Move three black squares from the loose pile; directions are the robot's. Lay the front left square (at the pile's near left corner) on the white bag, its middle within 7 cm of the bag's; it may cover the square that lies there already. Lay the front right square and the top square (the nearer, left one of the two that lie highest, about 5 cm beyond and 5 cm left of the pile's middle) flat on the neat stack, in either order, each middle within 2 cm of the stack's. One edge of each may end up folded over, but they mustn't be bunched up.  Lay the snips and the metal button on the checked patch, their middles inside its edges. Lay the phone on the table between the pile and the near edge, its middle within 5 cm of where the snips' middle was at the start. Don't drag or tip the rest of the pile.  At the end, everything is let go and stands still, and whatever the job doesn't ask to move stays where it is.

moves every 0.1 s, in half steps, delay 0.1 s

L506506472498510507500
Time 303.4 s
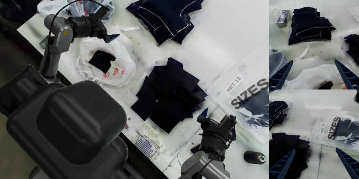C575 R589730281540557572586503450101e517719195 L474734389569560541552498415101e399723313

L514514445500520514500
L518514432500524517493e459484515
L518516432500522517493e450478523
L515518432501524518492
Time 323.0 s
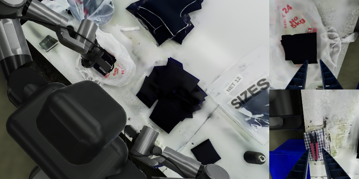C575 R508776252500600499571500571031e557682220 L448758350500600500437500422028e398651359

R471506562500506500500
R472508563501506499500e482514576
R472508563503506500500e480506577
R474510559501504499500
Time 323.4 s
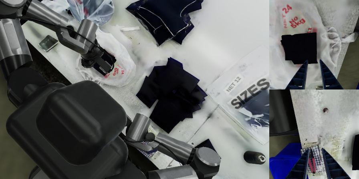C575 R502778262500600499574501567031e554687232 L448758350500600500437500422028e398651359

R471510559501506499500
R481506538
R487504532e488486545
R485506534500504500500e485482554
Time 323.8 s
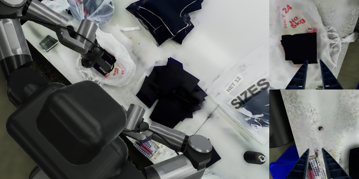C575 R497780271499600500577501564031e550689243 L448758350500600500437500422028e398651359

R487506541
R493506524
R493504518500502500495
R491504520500502500495e490490527
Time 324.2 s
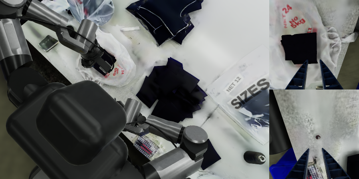C575 R495781276500600499577500563030e547687249 L448758350500600500437500422028e398651359

R490504521e490486530
R494504517
R496504513501502499500
R496504513
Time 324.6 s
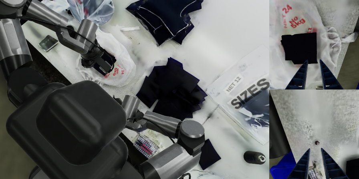C575 R493781280500600500578500562027e545686253 L448758350500600500437500422028e398651359

R496502513
R496502513
R496502510e496490515
R498500507e498488513
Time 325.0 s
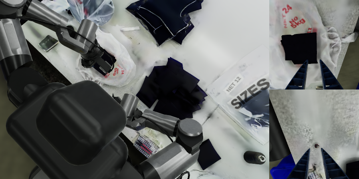C575 R492782281500600500578500562027e544687254 L448758350500600500437500422028e398651359

R503500503
hold
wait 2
R503512503
R504522504
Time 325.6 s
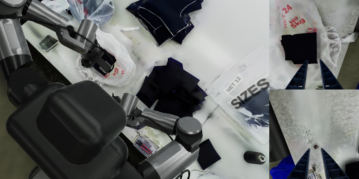C575 R492782282500600500578500562027e544686256 L448758350500600500437500422028e398651359

R503520503
R499516499
R497508500499500501495
R499504499499500501495
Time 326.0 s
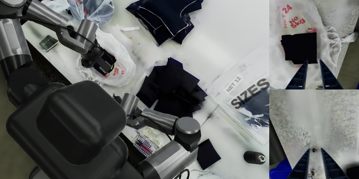C575 R493786283500600500578500562025e543687256 L448758350500600500437500422028e398651359

R500500500500500500492
R499500501500500500492
R499500501500500500492
R500500500500500500493
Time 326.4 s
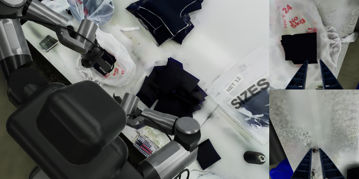C575 R493786283500600500578500562014e543687256 L448758350500600500437500422028e398651359

R500500500500500500494
R500500500500500500495
R499500499500500500495
R500500500500500500495
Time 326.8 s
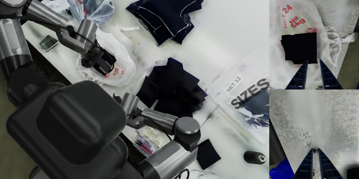C575 R493786283500600500578500562012e543687256 L448758350500600500437500422028e398651359

R500492500500500500506
R500484500
R500472500
R501462501
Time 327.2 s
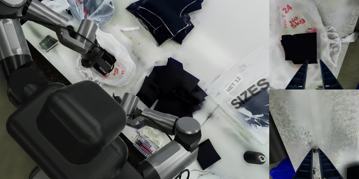C575 R492783282500600499578501562012e543686256 L448758350500600500437500422028e398651359

R501474504
R501492504
hold
hold
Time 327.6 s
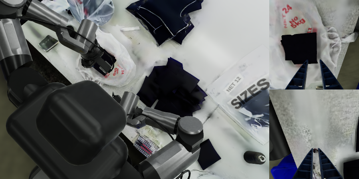C575 R492780282500600500578500562012e545684255 L448758350500600500437500422028e398651359

R519498479
R536496460
R542498448
R540500447500502500500
R540502447
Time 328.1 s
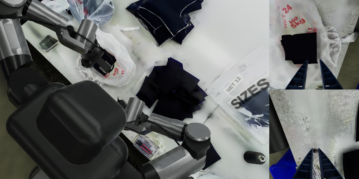C575 R500779274500600501579499562012e551681247 L448758350500600500437500422028e398651359

R542502446
R540502447499502501500e529500424
R540502444e525502417
R539502445499506501500
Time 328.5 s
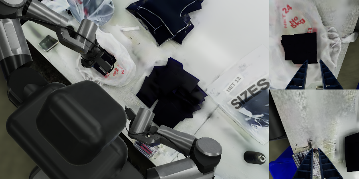C575 R508779265500600500579499562012e556679236 L448758350500600500437500422028e398651359

R539500448
R540502447
R539506445500504500500e508492417
R536518448e501504418
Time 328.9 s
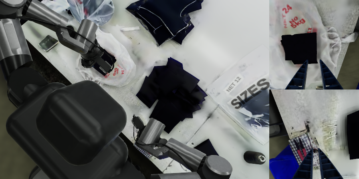C575 R517780254500600501580499560012e560676221 L448758350500600500437500422028e398651359

R530526454
R519518471
R509514486
R500516497
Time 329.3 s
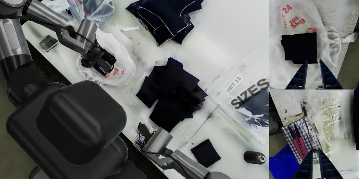C575 R522783248500600500581500558012e560677211 L448758350500600500437500422028e398651359

R499512499500498500514e495518489
R497506497500498500510e495514486
R499502499500502500506
hold
